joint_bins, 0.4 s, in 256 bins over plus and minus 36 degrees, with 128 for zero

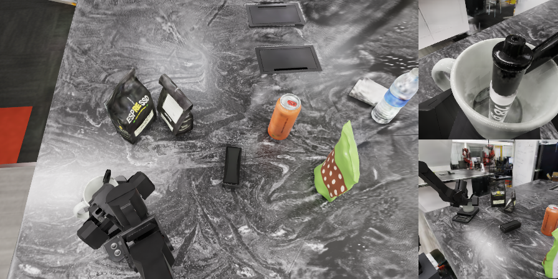R joints 18 101 50 21 -17 -10, 433 189 88, 69 52 -49, 60 -80 0, 77. Camera 152 4 767, 48 -13 -87, -24 -97 1

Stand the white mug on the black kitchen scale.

127 128 127 130 128 128 255
